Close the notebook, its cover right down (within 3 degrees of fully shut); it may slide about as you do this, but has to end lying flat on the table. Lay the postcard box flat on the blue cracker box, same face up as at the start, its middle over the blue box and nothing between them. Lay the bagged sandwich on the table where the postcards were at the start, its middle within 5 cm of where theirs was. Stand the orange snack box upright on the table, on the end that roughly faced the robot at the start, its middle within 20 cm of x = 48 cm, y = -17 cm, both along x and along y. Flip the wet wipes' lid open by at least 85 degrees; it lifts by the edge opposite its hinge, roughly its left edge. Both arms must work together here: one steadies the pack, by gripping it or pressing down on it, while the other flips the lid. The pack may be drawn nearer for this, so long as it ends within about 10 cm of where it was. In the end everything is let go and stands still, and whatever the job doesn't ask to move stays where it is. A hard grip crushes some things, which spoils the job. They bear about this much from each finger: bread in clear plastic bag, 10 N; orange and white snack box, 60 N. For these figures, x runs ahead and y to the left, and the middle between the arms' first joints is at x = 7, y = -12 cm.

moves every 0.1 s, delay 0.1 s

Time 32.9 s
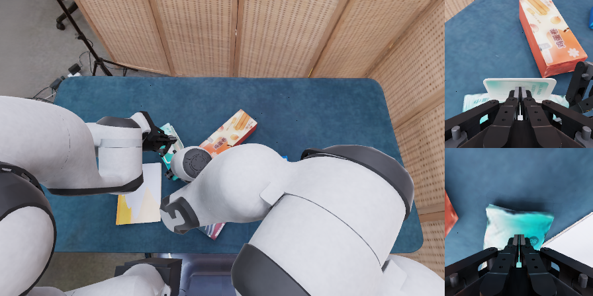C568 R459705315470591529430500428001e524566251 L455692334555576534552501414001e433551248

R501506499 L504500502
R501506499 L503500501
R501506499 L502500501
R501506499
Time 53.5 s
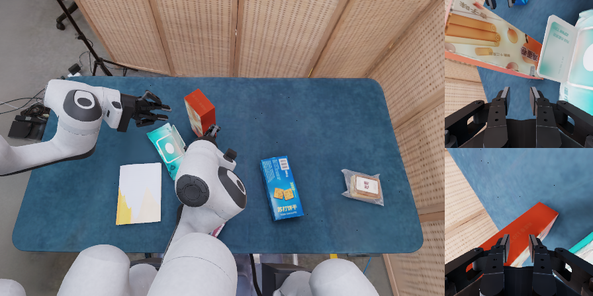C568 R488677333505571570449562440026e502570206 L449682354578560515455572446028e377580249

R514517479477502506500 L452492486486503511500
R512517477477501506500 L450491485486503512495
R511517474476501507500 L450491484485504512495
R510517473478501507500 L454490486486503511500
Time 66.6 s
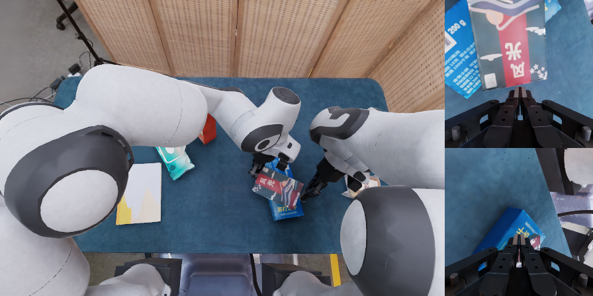C568 R565695284460579454455439435001e551553246 L527696304490595470448470420001e447569273

R503508506499499503499 L526504509
R500507505499499504499 L524501509
R497505505499499504499 L520499508
R493505504499499504499 L517499507
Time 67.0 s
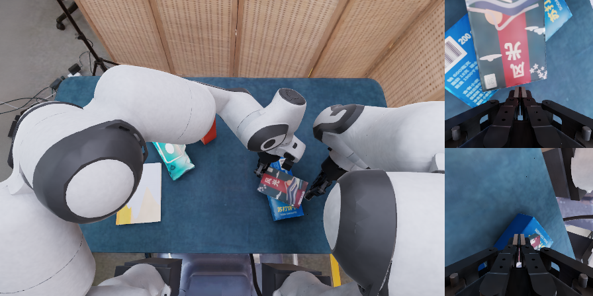C568 R570697285461579453455439434001e549556250 L531699304490595470448469420001e449572276

R490506503499499504499 L514501507
R489508501498500504499 L513503506
R488509501498500504499 L513504506
R488507501499500504499 L513503506
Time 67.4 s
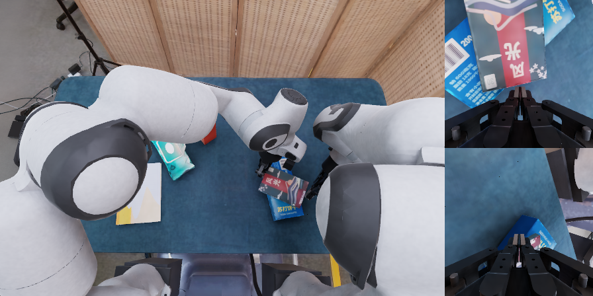C568 R571699286462579453455439434001e548557252 L532700305489595469448469421001e450574277

R488505501499500504499 L513503506
R488503501499500504499 L513503506
R488502501499500504499 L512502506
R488501501499500504499 L512502506
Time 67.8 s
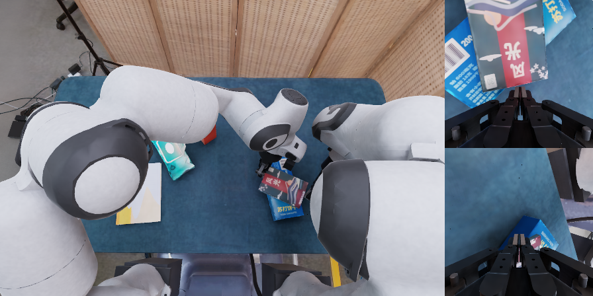C568 R571700286461579453455439435001e548558254 L532700305489595469448468421001e450574277

R488501501499500504499 L512502506
R488501501499500504499 L512502506
R488501501499500504499 L512502506
R488502501500500504499 L512502506
R488502501500500504499 L512502506
R488502501500500504499 L512502505
R488502501500500504499 L512502505
R488502501499500504499 L512502506
R491501499499500504499 L509502508
R494501497499500504499 L506502510
R497501495500500504499 L503502512
R500501493500500504499 L500501513
R503501490499500503499 L497500515
R506501488499499503499 L494499517
R508491488 L489484518
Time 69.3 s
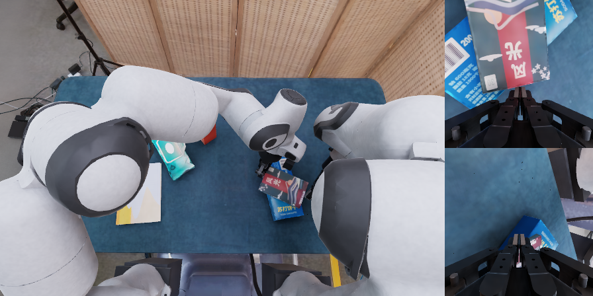C568 R571700286460579453455439435001e548558254 L532701305490594468448468421001e450574278

R509480488 L484469518502498499499
R516476489501497502514 L472463515503497499514
R521475491504496501500 L459460510504496500508
R522477492505496500500 L449464504505496502505
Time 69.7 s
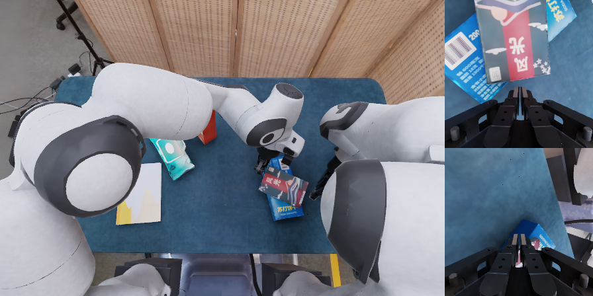C568 R575696285461579454456440433008e550556252 L530697307492595469450469419008e447573277

R524484492506496499500 L441470499506495503505
R527492492507495498500 L438475496506495502508
R530499492508494497500 L438478496507494501506
R532502492508493497500 L437480496508494501509e495456434
